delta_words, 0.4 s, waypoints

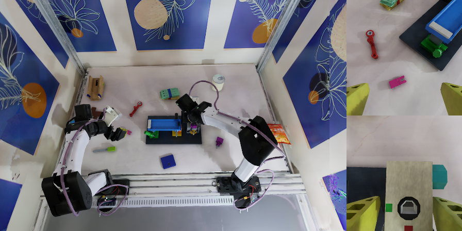R 83 859 495, 2 87 49, 100 -3 0, 59. L -272 806 424, 54 69 48, 67 -1 -74, 85. Camera 949, -2 86 51, 100 2 0

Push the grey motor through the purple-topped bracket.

R right 6 up 6 near 15 tipnear 2 tipright 1 open 1 L right 0 tipaway 0 open 1
